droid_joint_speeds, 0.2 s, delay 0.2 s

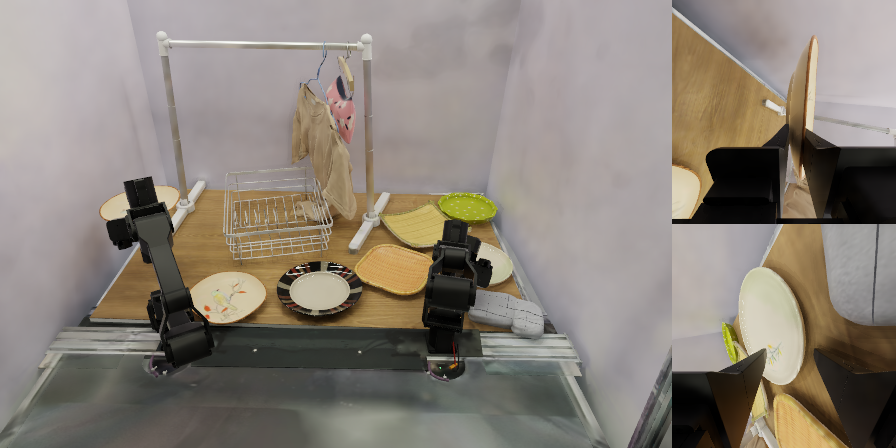R joints -14 44 9 -8 13 101, 221 -399 37, 63 -39 -67, -58 33 -74, 54. L joints 29 19 35 -39 2 -89, 188 401 221, 82 41 -40, 36 18 92, 6. Camera -813 -78 822, 85 2 -52, 2 -100 0

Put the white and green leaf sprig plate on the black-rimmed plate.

[-0.01, 0.03, -0.03, 0.06, -0.01, -0.01, 0.37, 0.00, 0.00, 0.00, 0.00, 0.00, 0.00, 1.00]
